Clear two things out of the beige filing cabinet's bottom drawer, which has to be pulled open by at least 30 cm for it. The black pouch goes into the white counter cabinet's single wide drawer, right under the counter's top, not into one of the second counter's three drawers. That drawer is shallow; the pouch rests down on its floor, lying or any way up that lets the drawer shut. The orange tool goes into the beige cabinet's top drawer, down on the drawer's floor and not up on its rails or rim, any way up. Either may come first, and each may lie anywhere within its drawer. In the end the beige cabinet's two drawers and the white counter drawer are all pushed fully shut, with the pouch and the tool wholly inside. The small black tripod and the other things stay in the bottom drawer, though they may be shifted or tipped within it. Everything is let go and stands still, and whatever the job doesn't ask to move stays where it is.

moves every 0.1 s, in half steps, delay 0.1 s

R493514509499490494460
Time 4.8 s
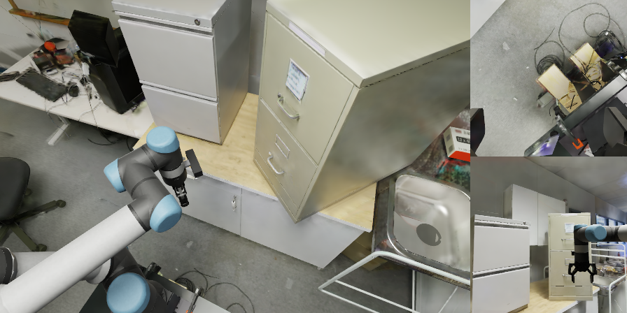C554 R448704358500600499540499408085

R487526519497480490460
R472556541493460477460
R460582559488442466490
R445610580484424454460
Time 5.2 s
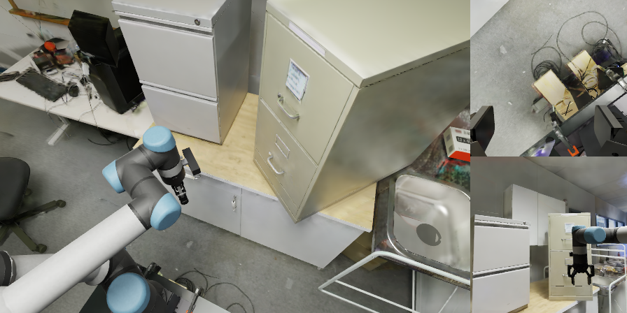C554 R447706360505600498547496412065

R433630592483412445470
R424642601482402439483
R417648606480398435483
R411650607479396433494
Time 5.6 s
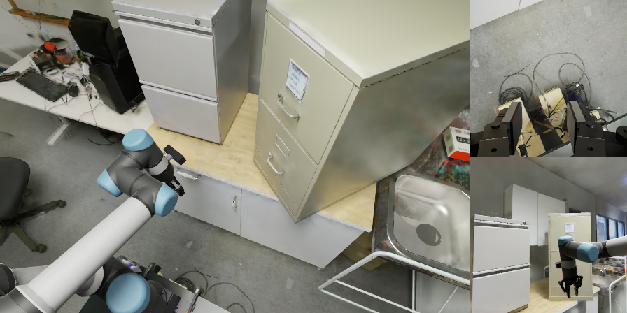C554 R440721371527596497571478433031

R407650609479396431500
R403652606477398430500
R399652606477398428500
R398650604475400428500
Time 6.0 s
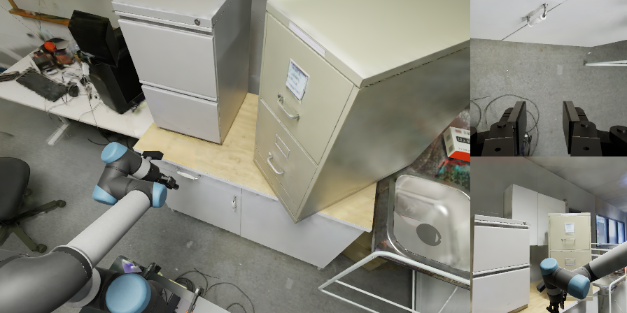C554 R430738386553585507582451471028

R396650601475402426500
R396648599475406426500
R399646596475410426500
R407644595475416426500
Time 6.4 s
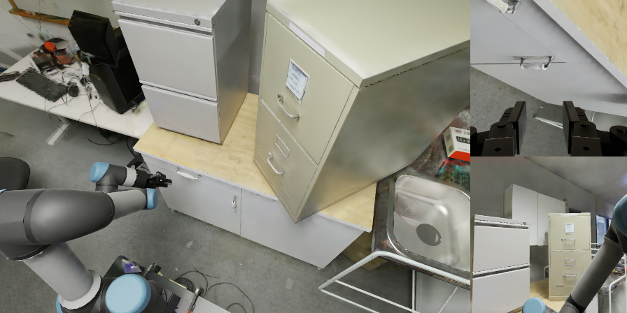C554 R418756400570567526567427509028

R415642594475422428500
R438632589478434437500
R459622581481446443500
R489600569487462458500
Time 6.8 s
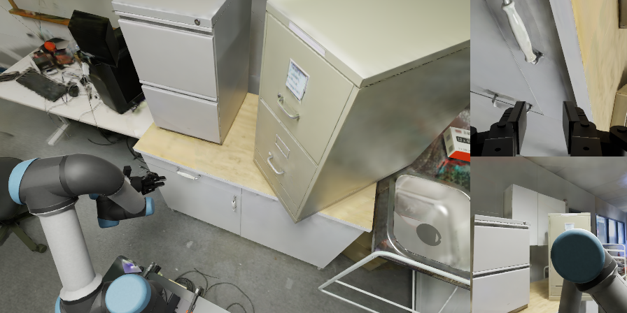C554 R408772413575549545536413534028

R511582558492474471500
R517556539494484483500
R515536522497492490500
R511520509497496496500
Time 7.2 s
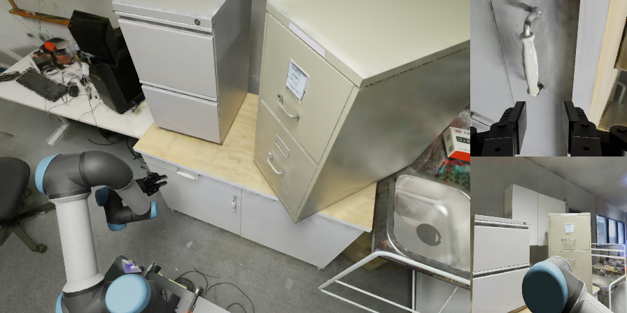C554 R408782420575540553519411541028

R508512503
R504508501
R504506499
R502504498
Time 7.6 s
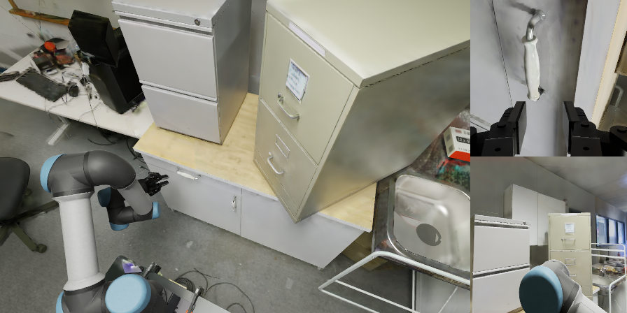C554 R409784421575540554517411542028

hold
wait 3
R509508505500498500500
R519516513
R539530527502494502500
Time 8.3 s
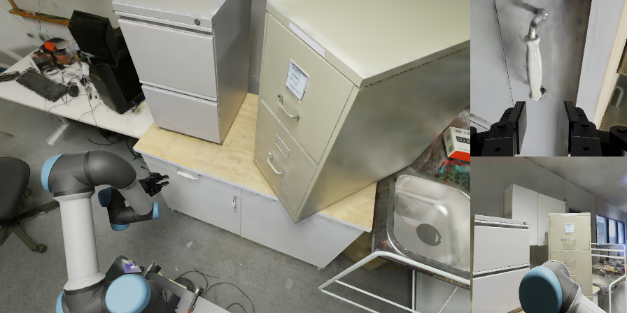C554 R409785421575540553517411543028

R554542537504492503500
R568552549503490504500
R578560555503490504500
R579558557503490504500
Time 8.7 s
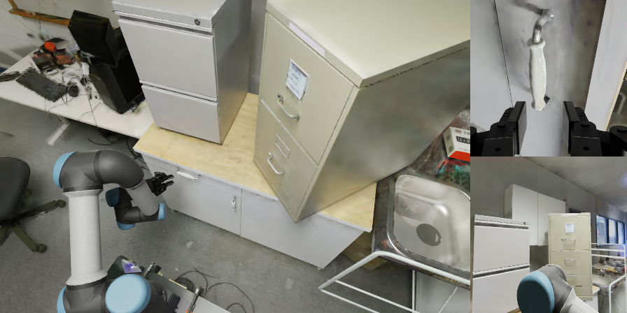C554 R415789425573540556517411543028

R577556557503492504500
R570548552502494502500
R562540549
R549532541
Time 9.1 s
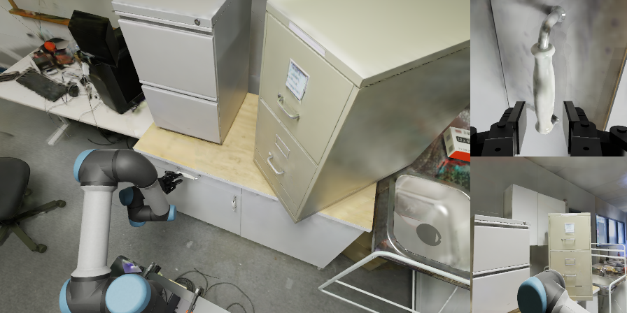C554 R424796432570541558517411543028

R540524534
R527516524
R516508516
R509504509
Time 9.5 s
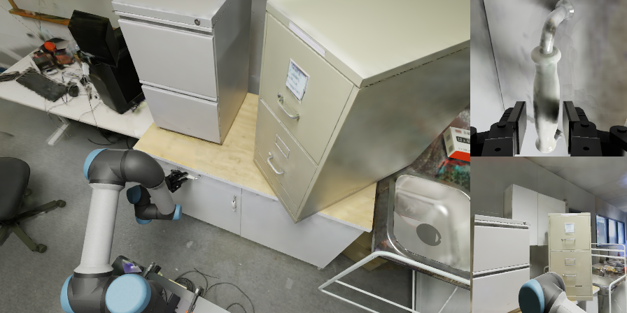C554 R429800436569541559517411543028

R503500506
R501500504
hold
hold
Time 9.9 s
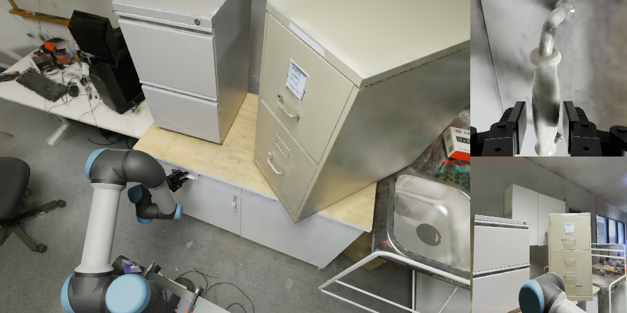C554 R430800437569541559517411543028

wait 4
R502500500500500500494
R504500501500500502494
R504500501500500502472
R502500500500500500472
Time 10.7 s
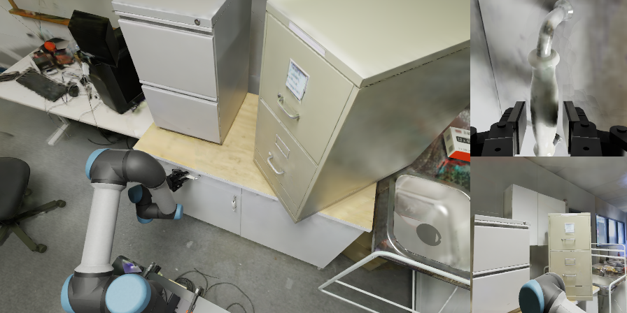C554 R430800437569541559517411543025

R502498500500500500478
R500498500500500500478
R498498498500500500489
R498498498500500500488
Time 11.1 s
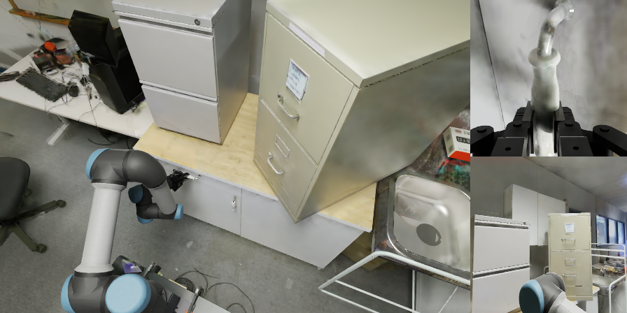C554 R430800437569541559517411543012

R498498498500500500488
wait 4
R493498489
R490498481
R481498459
R474498440498500502490
R463498410496500501490
R453498385494500503490
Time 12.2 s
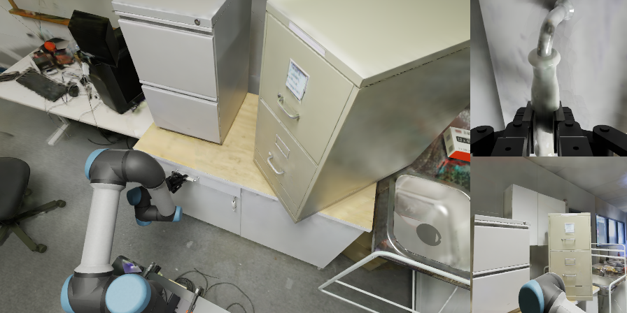C554 R429800433569542559517411543012

R444498361492500503490
R437498347492500503490
R435496336492500503490
R433496332492500503490
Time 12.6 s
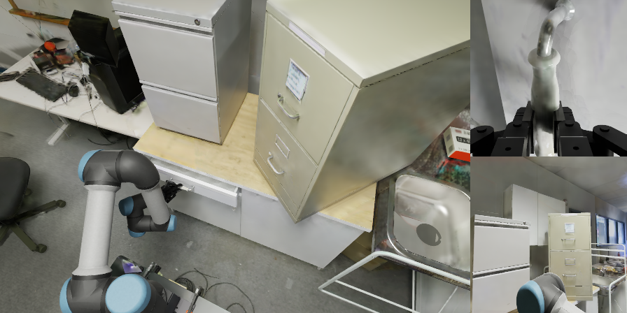C554 R423800418569544558518413545012

R433496334492500503490
R435498336492500503490
R442498355492500503490
R449498370494500503490
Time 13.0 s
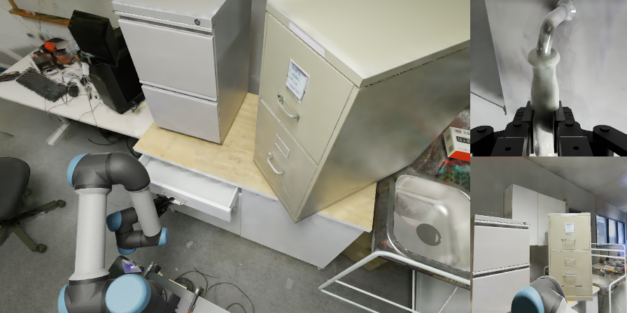C554 R415800398568547556520414548012

R461498400
R470498423
R480498449498498500520
R488498466498498500520
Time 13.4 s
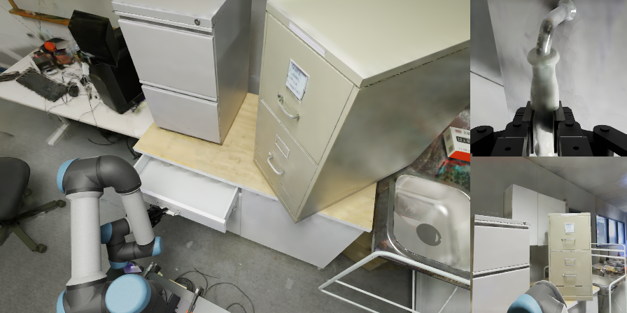C554 R410800385567549555521416550012

R494498481498498500520
R498498488498500500520
R497498492498500500512
R497498496
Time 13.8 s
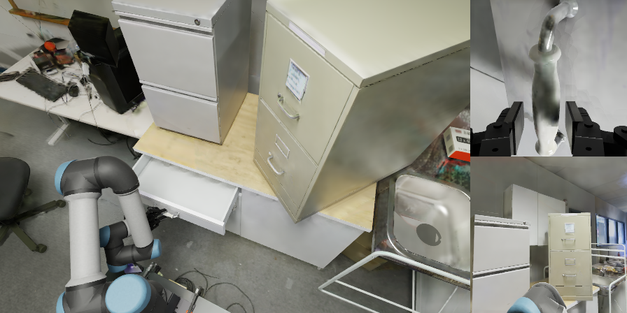C554 R409800383567550555521416550032

R498498498
hold
hold
hold
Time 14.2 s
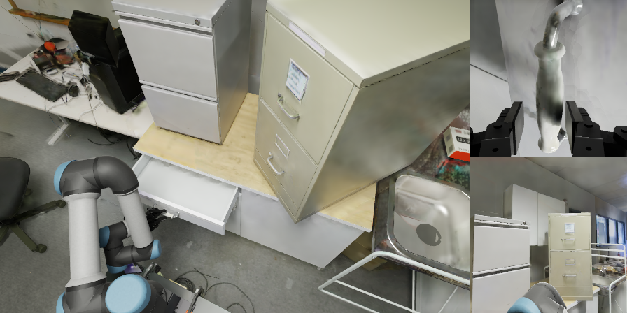C554 R408800382567550555520416551032

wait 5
R487492490
R474482480
R467464472
R466450465500502498500
R488426470501508496500
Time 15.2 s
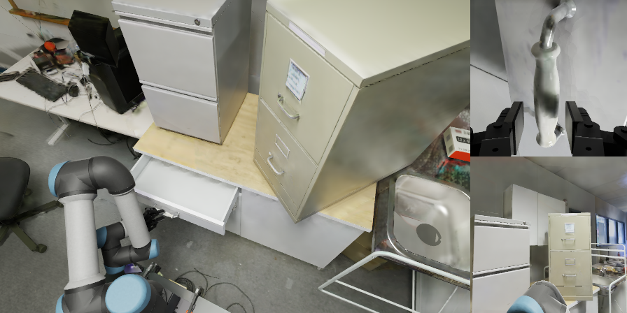C554 R406798380567550555520416551032

R511406477501512496500
R549380492501520494500
R582362507503528492500
R611350519503534492500
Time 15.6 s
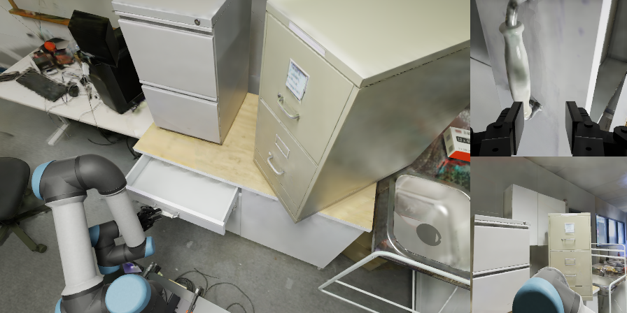C554 R407787378570549552521416550032

R632346527505536493500
R645346533505538493500
R653346534505536495500
R659348535505536495500
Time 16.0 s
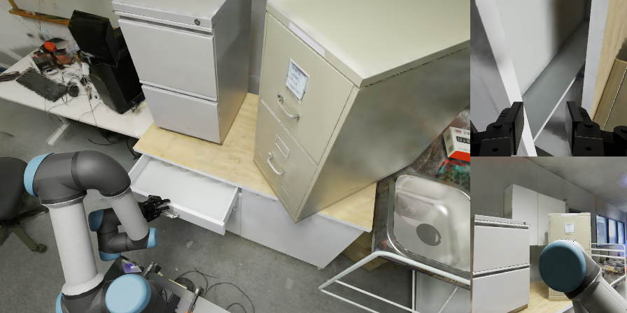C554 R421769382578545542526414545032

R661350535504534497500
R663350536506534497500
R665352534506532497500
R665352534506530497500
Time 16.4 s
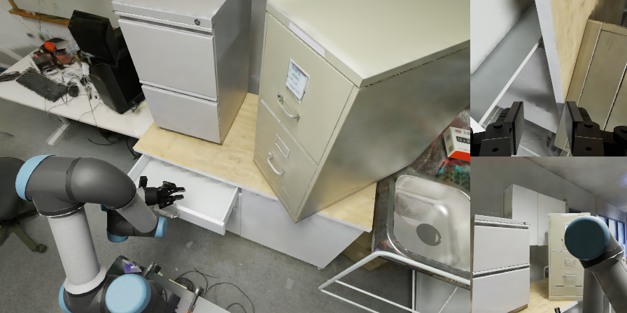C554 R440751386585543531530413539032

R667354532506530499500
R667354532506528499500
R669356530508526501500
R673360531508524501500
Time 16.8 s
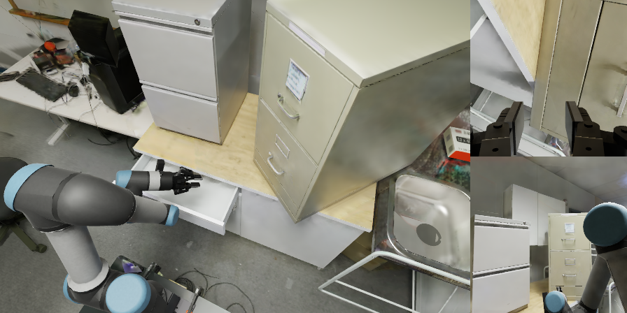C554 R460733391588542522534412532032

R676362529508524501500
R680372528506522503500
R684378526506522503500
R678404523506518503500
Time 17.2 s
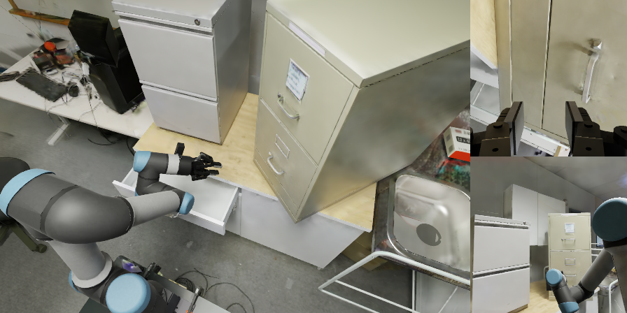C554 R481717395590542514537411526032

R671426520504514503500
R643456515504510503500
R619482512502508502500
R582496507
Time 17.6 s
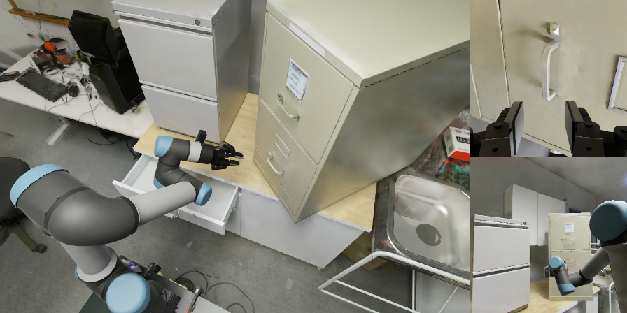C554 R500707398590542510540411522032

R552504503
R530506502
R516508500
R510508501
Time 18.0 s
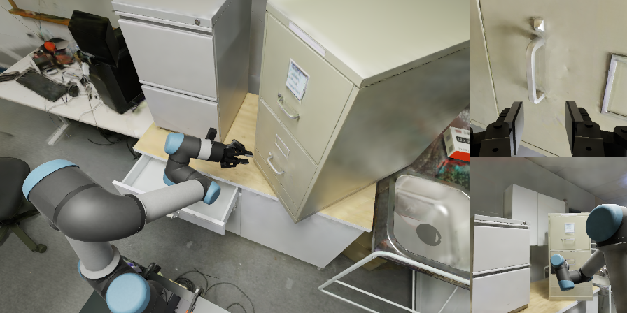C554 R508706398590543508540411521032

R506508501
R504506501
R502504500
hold
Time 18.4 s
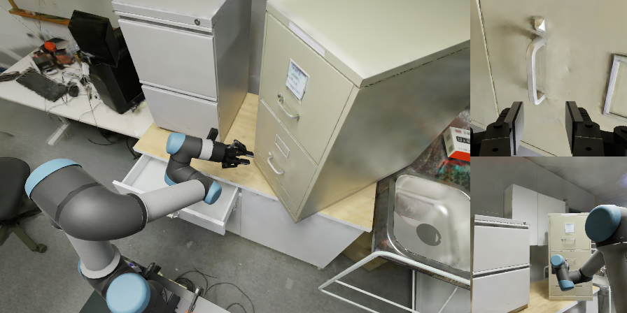C554 R509707398590543508541411521032

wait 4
R512508500
R526518499
R552538501
R572556501
